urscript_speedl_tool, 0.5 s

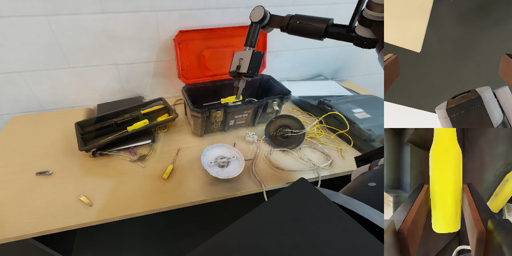R 176 394 626, -21 87 -45, -27 39 88, 23. L -612 261 76, -1 100 -1, 50 0 -86, 74. Base. Head -30 42. Camera 539, 0 67 74, 100 0 0

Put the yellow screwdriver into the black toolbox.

speedl(in_tool([-0.018, 0.024, 0.051, 0.00, 0.00, 0.00]), a=5) # right
rq_move(255) # right
speedl(in_tool([0.000, 0.000, 0.000, 0.00, 0.00, 0.00]), a=5) # left
rq_move(0) # left
set_base([0.000, 0.000, 0.000])
set_head([0.00, 0.00])
